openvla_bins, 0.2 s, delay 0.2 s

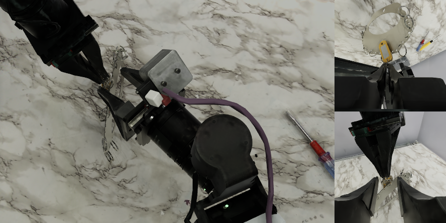R -69 -39 607, -71 -67 22, 71 -66 25, 34. L -98 -57 619, 34 35 87, 79 -62 -5, 2. Camera 755, 0 -38 -92

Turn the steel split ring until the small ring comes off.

127 125 129 128 128 129 106 128 128 128 128 128 128 0
